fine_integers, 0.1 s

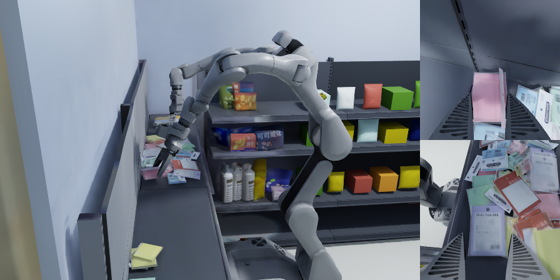R 498 -389 63, -4 40 -92, 99 11 0, 93. L 613 146 62, 51 15 -85, 28 -96 0, 73. Camera 530 1853 827, -9 -94 -34, -100 9 0
49839,-38923,6302,-18774,-20912,-3942,9327,61308,14582,6222,-29196,-4190,-8327,7260

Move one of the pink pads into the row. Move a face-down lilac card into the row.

49420,-38553,5698,-18716,-20834,-3834,9548,61332,14578,6225,-29189,-4177,-8346,6727
